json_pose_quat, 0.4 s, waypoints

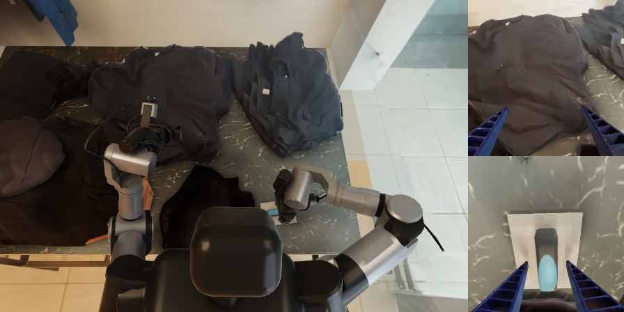R 277 -195 22, 0 0 -100, -99 -13 0, 54. L 536 220 222, 80 -12 -58, -14 -99 1, 103. Camera 3 -16 1099, 42 -1 -91, 0 -100 1
{"right": {"position": [0.277, -0.195, 0.022], "rotation": [0.000, -0.751, 0.660, -0.001], "gripper": 0.054}, "left": {"position": [0.536, 0.220, 0.222], "rotation": [0.037, 0.888, -0.062, 0.454], "gripper": 0.103}}

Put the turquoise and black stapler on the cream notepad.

{"right": {"position": [0.278, -0.195, 0.077], "gripper": 0.055}}
